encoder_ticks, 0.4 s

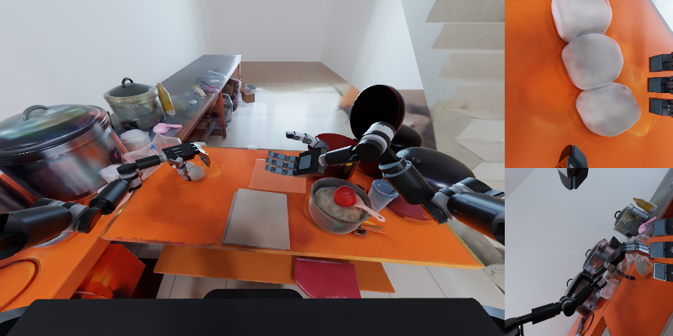R joints -43 44 59 -107 46 83 147, 612 -117 302, 5 87 50, 3 -50 87, 114, tips -109 -41 144, -160 -172 131, -134 -193 131, -109 -213 122. L joints -128 -48 -84 33 -118 -60 -72, 724 326 51, -7 8 -99, 98 -20 -8, 114, tips -111 43 144, -160 174 129, -136 197 130, -108 213 120. Torso joints 17. Base. Camera 37 1 686, 75 0 -66, 0 -100 0
1562,2548,2715,830,2575,2992,3725,114,-109,-41,144,-160,-172,131,-134,-193,131,-109,-213,122,596,1498,1098,2419,705,1369,1226,114,-111,43,144,-160,174,129,-136,197,130,-108,213,120,17,0,0,2048

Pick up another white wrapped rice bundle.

1562,2548,2716,829,2575,2993,3725,114,-109,-42,144,-160,-172,131,-134,-193,131,-108,-213,122,591,1496,1101,2404,705,1365,1239,114,-111,43,144,-160,173,129,-136,197,130,-107,212,120,17,0,0,2048
